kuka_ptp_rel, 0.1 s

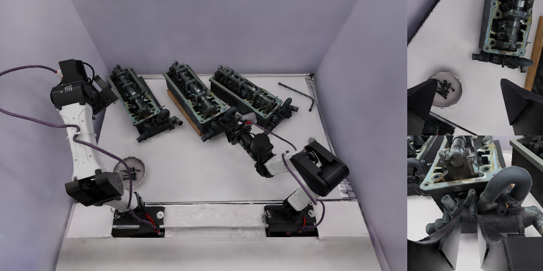R joints 36 92 23 70 2 10, 339 -61 144, 83 55 0, 55 -82 -18, 22. L joints 17 85 106 -73 -5 -25, 318 404 311, 55 26 -80, 63 -75 19, 86. Camera -169 40 963, 49 0 -87, -1 -100 -1

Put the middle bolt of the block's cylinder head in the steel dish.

R: PTP_REL {A1 0.00, A2 0.41, A3 0.29, A4 -0.04, A5 0.00, A6 -0.03}
R: GRIP(22.0)
